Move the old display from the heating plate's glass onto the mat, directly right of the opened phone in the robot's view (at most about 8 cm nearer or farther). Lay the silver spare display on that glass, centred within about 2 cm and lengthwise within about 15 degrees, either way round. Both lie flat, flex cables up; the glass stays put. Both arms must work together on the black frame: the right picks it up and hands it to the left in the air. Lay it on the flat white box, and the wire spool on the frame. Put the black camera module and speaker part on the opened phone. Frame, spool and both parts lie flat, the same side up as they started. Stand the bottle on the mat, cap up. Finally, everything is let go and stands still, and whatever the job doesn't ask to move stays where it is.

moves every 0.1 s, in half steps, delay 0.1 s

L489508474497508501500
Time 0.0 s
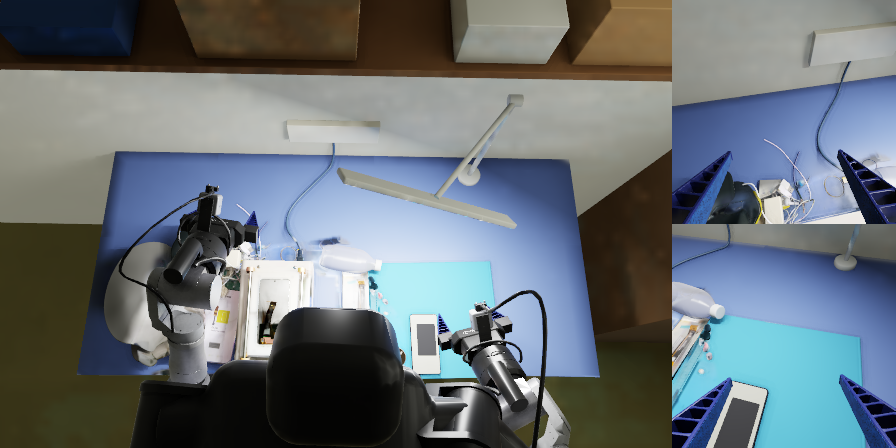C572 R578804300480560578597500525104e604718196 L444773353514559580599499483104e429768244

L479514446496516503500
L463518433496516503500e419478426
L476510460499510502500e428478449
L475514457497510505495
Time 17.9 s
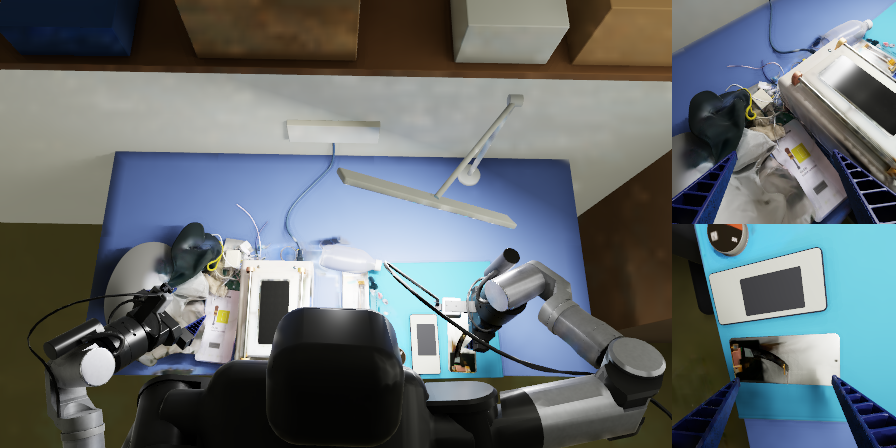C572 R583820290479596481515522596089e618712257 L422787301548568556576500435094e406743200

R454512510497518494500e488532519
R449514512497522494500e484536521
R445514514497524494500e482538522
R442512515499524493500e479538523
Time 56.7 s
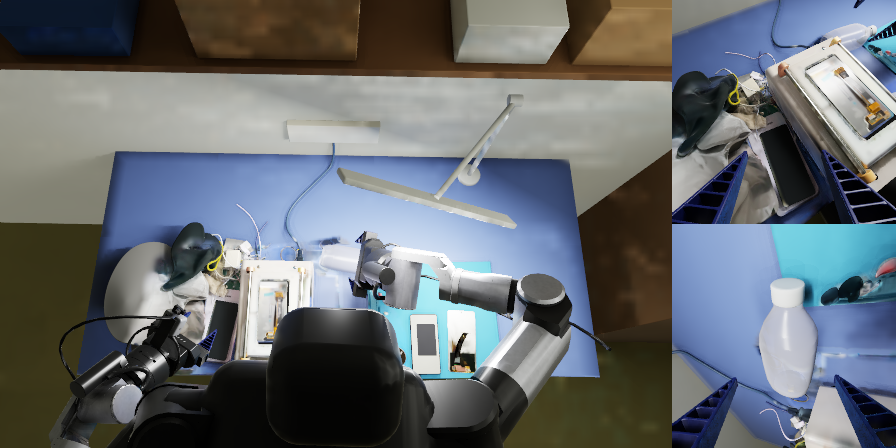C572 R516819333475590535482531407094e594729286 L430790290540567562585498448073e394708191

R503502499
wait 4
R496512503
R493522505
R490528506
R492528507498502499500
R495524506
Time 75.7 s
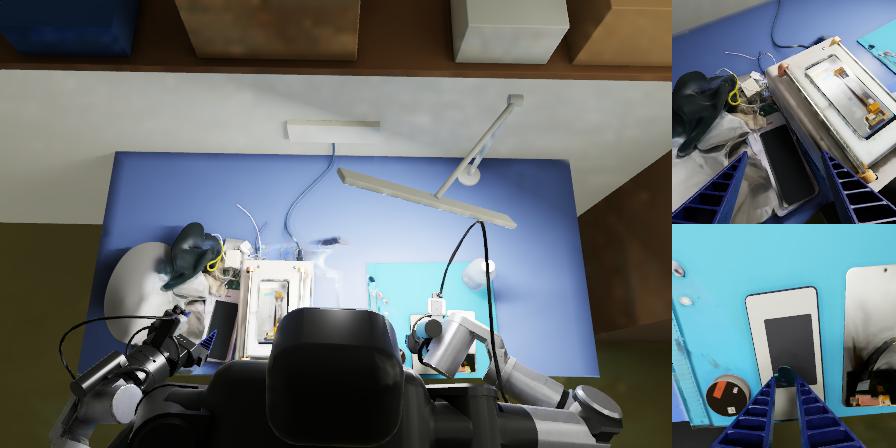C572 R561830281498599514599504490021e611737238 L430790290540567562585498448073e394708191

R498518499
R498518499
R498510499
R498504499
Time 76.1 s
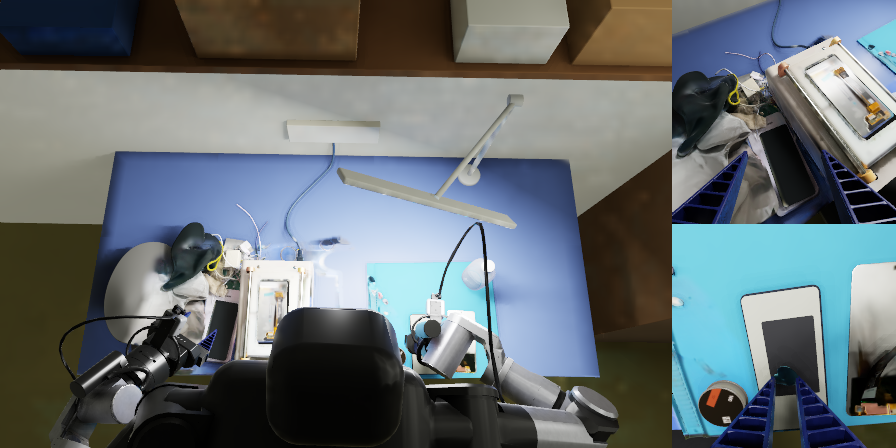C572 R561832281498599514599503490021e610738237 L430790290540567562585498448073e394708191

R498500499500498500514
R498500499500498500512
R498500499500498500508
hold
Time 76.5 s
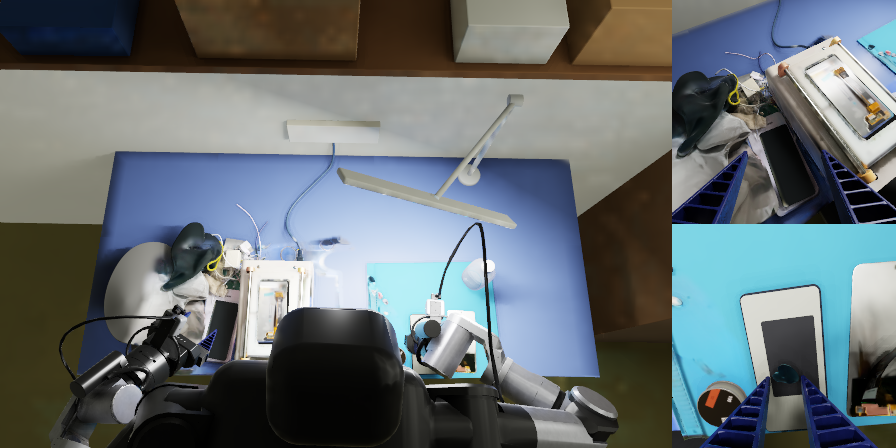C572 R561832281498599514599503491032e610738237 L430790290540567562585498448073e394708191

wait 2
R497486501
R496472503
R488460514
R480452526
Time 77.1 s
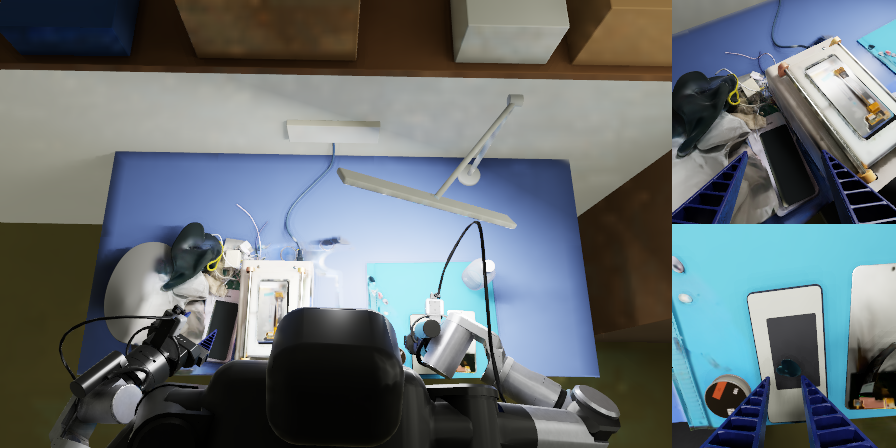C572 R560828281498599514600503491032e610738239 L430790290540567562585498448073e394708191

R484470521
R494490511
hold
hold
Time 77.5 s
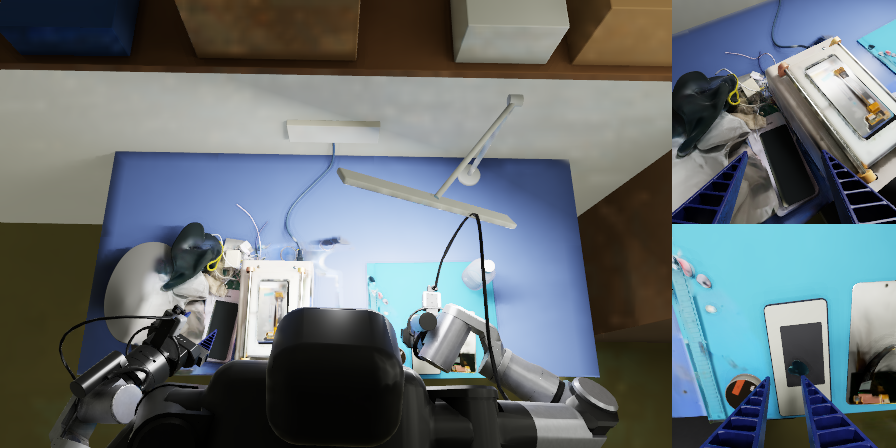C572 R558824284498599514600504492032e609739243 L430790290540567562585498448073e394708191

R497504510e495506509
R489512539e482524526
R473522574503500499500e462542550
R455526603e443552574
R436522618502496501500e426550594
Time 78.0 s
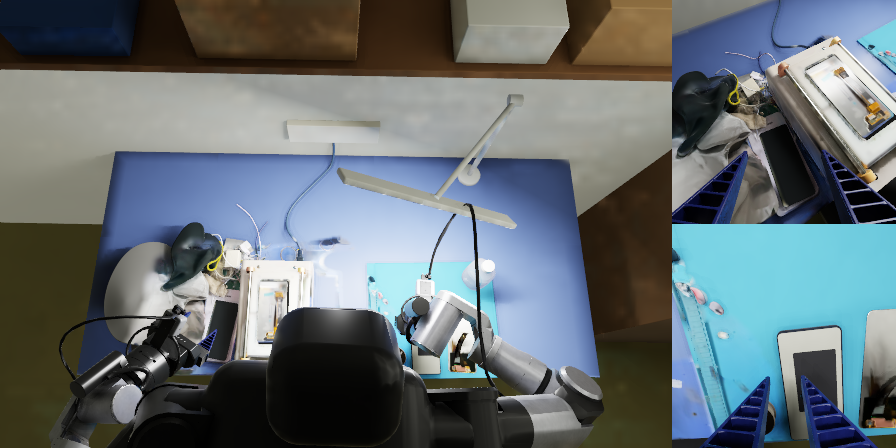C572 R552827297498599516600504492032e602745252 L430790290540567562585498448073e394708191

R419512620500492500500e413540606
R411502609498490499500e407526605
R412492590498488499500e411512593
R430488565498490499500e426500572
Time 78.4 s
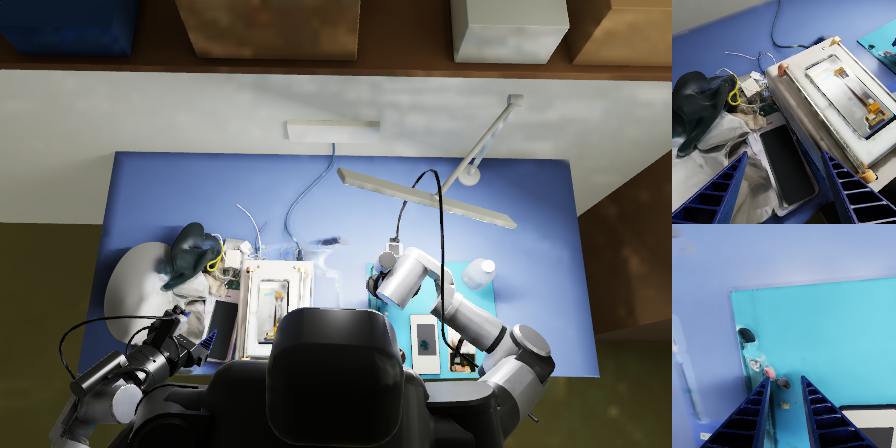C572 R532828320496599515600504500032e586751270 L430790290540567562585498448073e394708191

R454490537498494499500e452498545
R485498512e479498518
hold
hold
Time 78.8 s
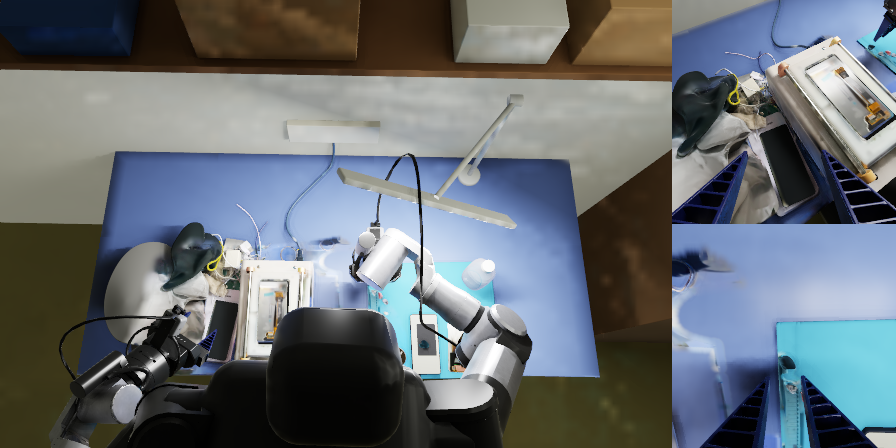C572 R528827324496599514600504502032e579751277 L430790290540567562585498448073e394708191

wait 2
R503508499498484499500
R502514501498470499500
R503518504501466498500
R503518504500466500500
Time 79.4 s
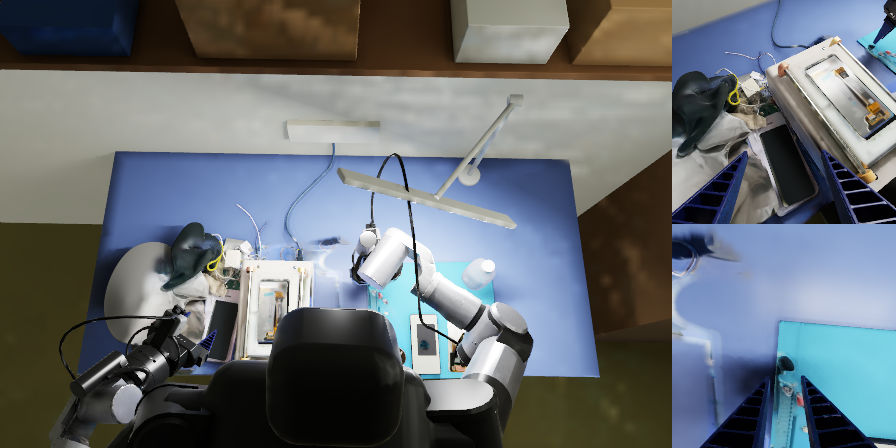C572 R528829324494599513598503519032e580750277 L430790290540567562585498448073e394708191

R502522501500478500500
R503524504500490500500
R501522498
R499518497
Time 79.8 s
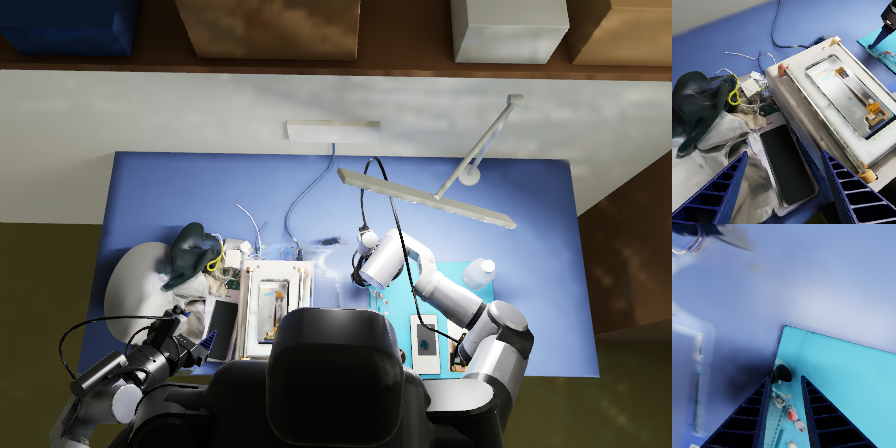C572 R529833324493599512595503530032e580750278 L430790290540567562585498448073e394708191

R498512499
R498506499
R498502499500500500476
R498500499500500500476
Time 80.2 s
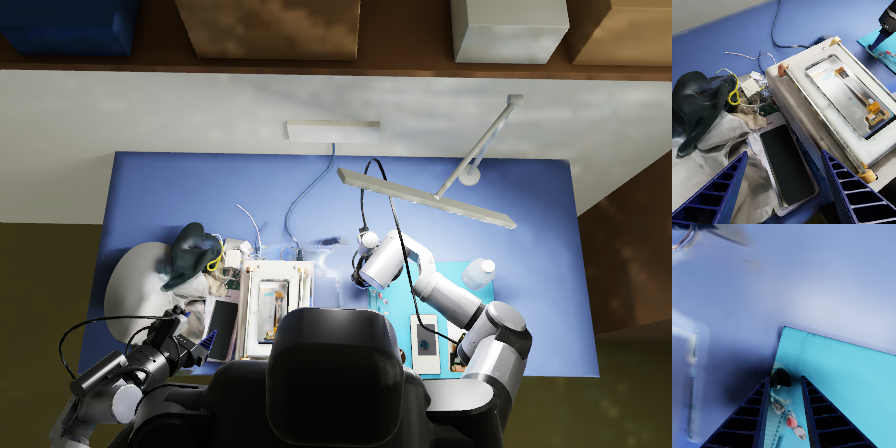C572 R529835324493599512595504530021e579750277 L430790290540567562585498448073e394708191

R498500499500500500487
R498500499500500500495
R498500499500500500495
R500500500500502500495
R506482492
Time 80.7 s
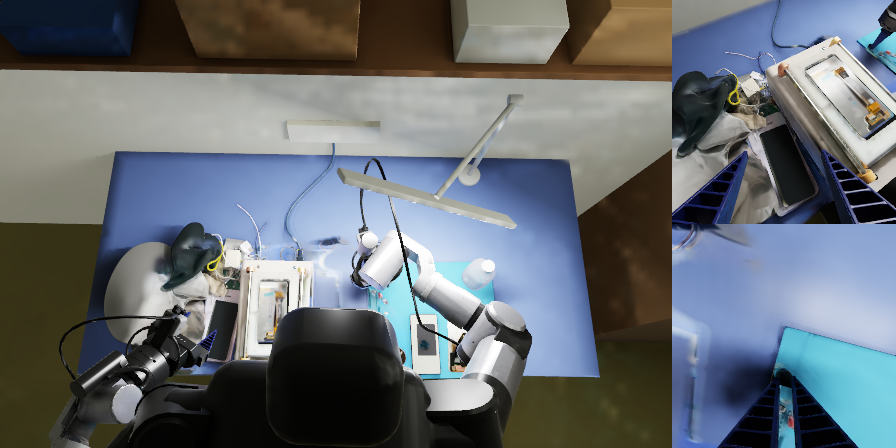C572 R529835324493599512595504530013e580750277 L430790290540567562585498448073e394708191

R510464485
R518448478
R526442468
R517464480
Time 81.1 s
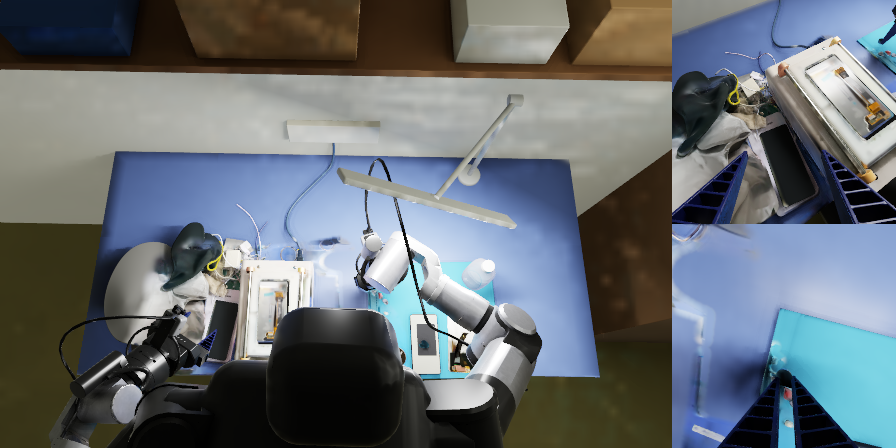C572 R533826319493599511596503529013e584748276 L430790290540567562585498448073e394708191

R503488495
hold
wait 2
R515504492e514498487
R554516465502506501490e549494454
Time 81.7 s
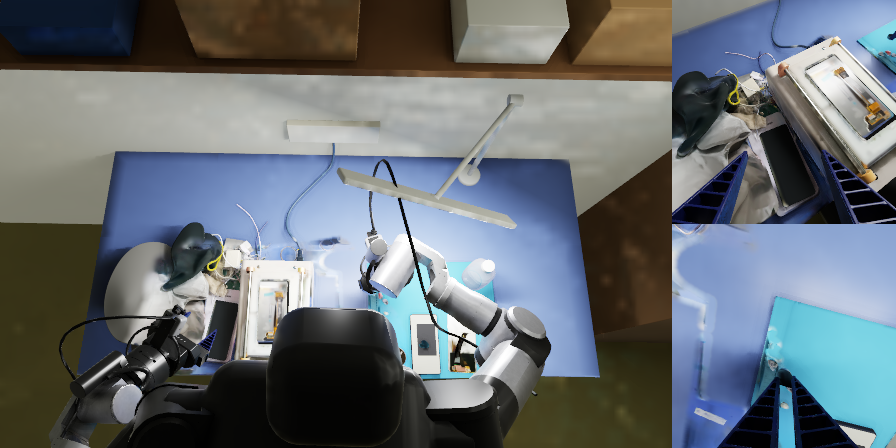C572 R536825317493599512596504528013e593746269 L430790290540567562585498448073e394708191

R600524430502510501490e587480412
R622522397500508500490e604460388
R613508383e596440386
R584496388e574434406
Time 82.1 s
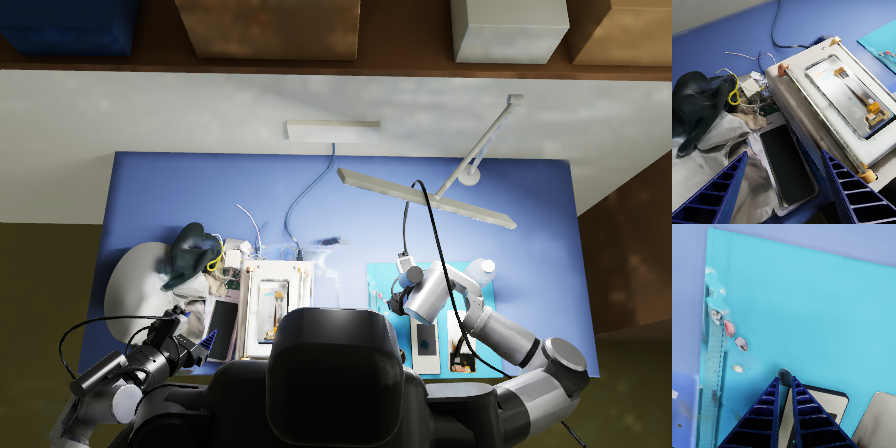C572 R556828300493599513597503524013e605741256 L430790290540567562585498448073e394708191

R546490425e544452442
R515494467e517480477
R502498496
hold
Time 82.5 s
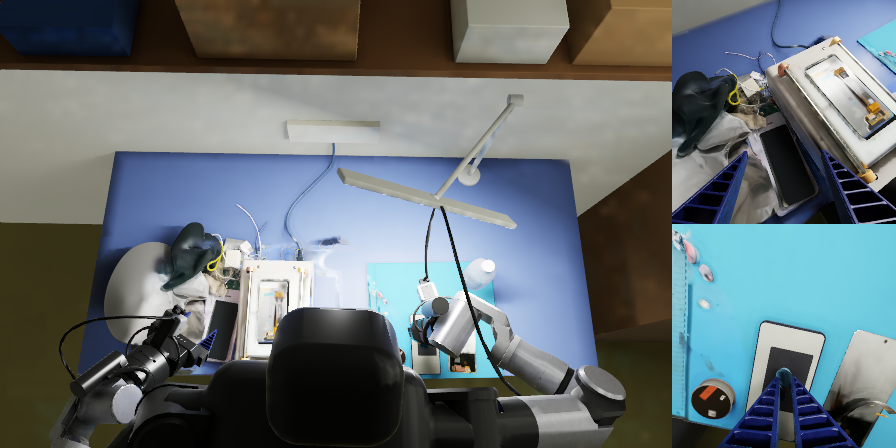C572 R562827290493599513597504524013e612734246 L430790290540567562585498448073e394708191

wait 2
R502506501
R502514501
R501518498
R499518497
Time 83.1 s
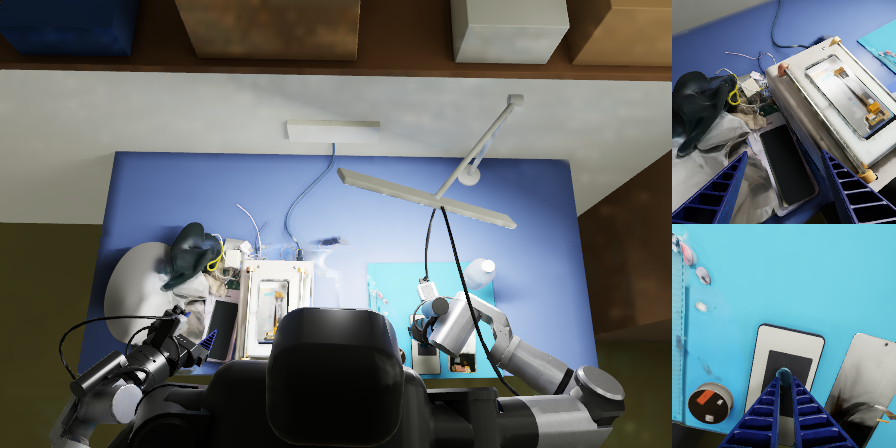C572 R562830290493599513597504524013e612735246 L430790290540567562585498448073e394708191

R498518499
R498518499
R500510500
hold
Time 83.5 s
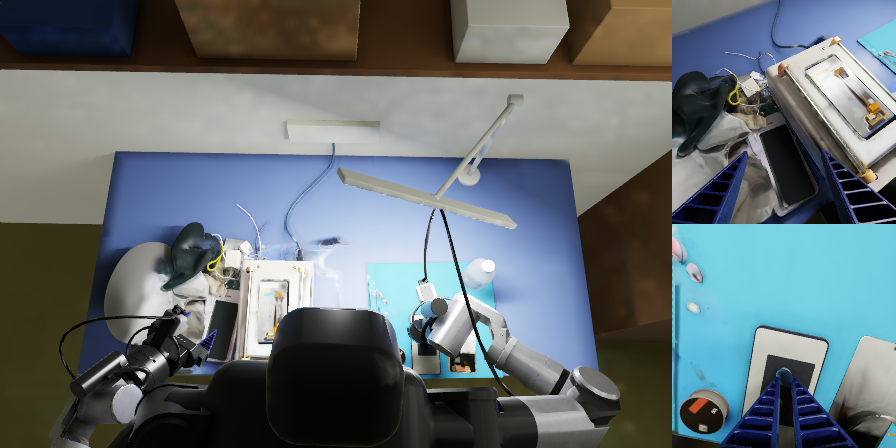C572 R562832290493599513597504524013e611736246 L430790290540567562585498448073e394708191

R500502500498498499514
R500502500498498499512
R498500499500498500509
hold
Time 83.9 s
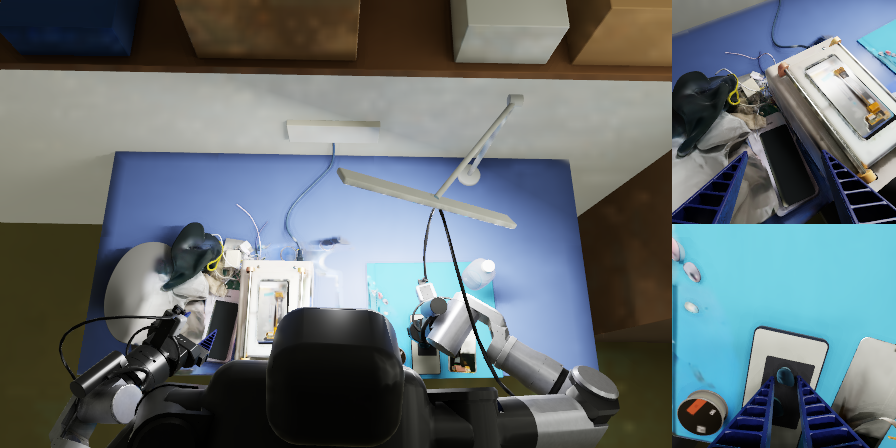C572 R562832290493599513597504525024e611735246 L430790290540567562585498448073e394708191

hold
hold
R515470501503504499500
R530440500505508498500
R555422502512514499500
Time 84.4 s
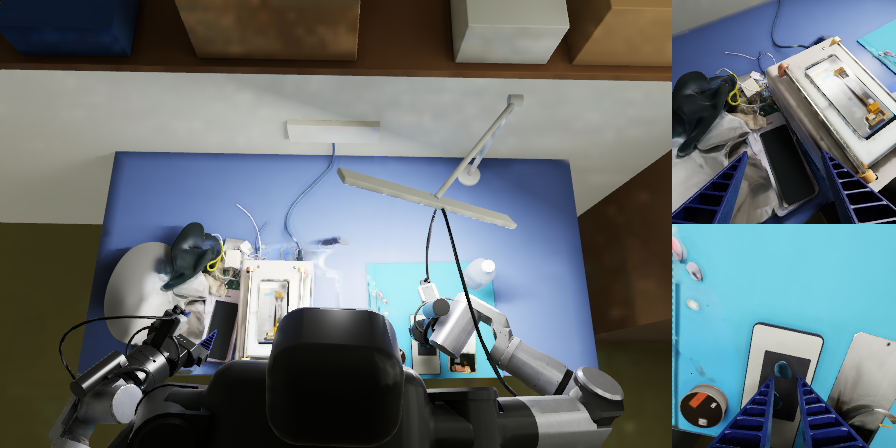C572 R567824290494599516598502521024e615726243 L430790290540567562585498448073e394708191

R570416500516520499500
R581414500517522498500
R575416499518520500500
R578416498516518499500
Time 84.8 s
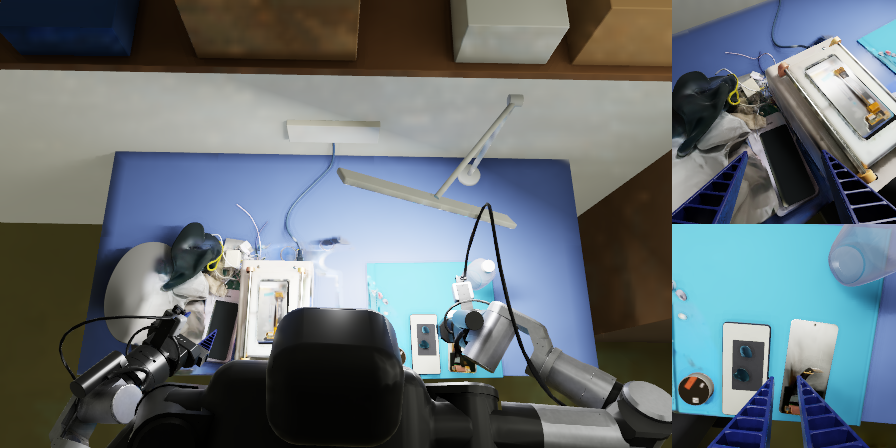C572 R581809291498596528600501506024e620702242 L430790290540567562585498448073e394708191

R579416496514518498500
R542454493507508499500
R523480483e466428543
R507494488
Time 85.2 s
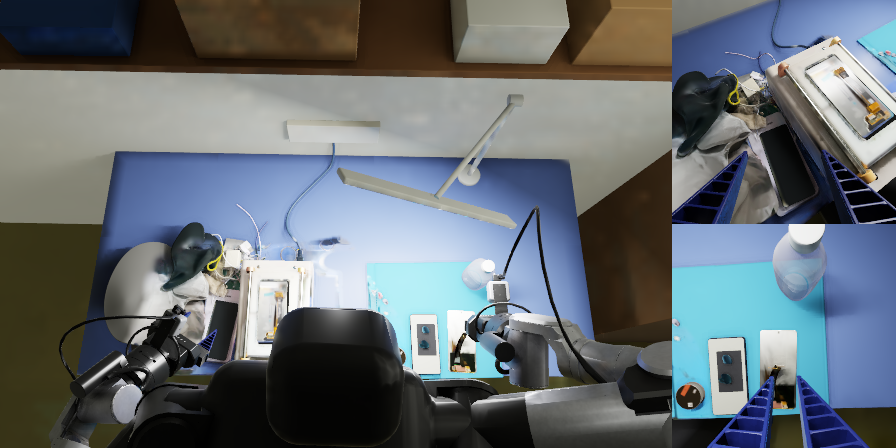C572 R591799291501594534600500498024e616673251 L430790290540567562585498448073e394708191

R496500498
hold
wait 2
L529510504501516498500
L560518507500530496500
